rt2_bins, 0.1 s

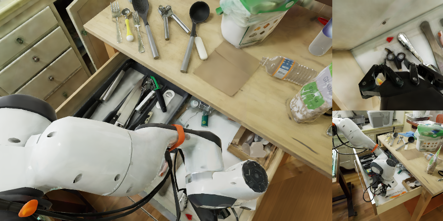R 465 -511 38, -16 8 -98, 34 94 2, 60. Camera 333 -448 850, 34 30 -89, 65 -76 0

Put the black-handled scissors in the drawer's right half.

0 128 128 128 128 128 128 192
